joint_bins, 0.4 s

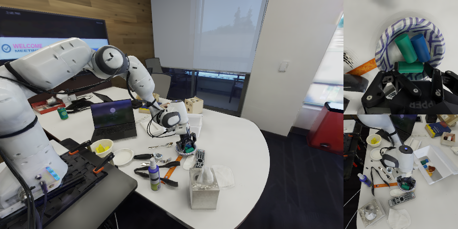R joints -11 66 -18 -90 9 162 89, 590 -350 33, 4 -25 -97, 90 -42 14, 69. Camera -55 -627 654, 75 47 -46, 52 -85 -2

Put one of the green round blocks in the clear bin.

128 128 128 127 128 129 128 76
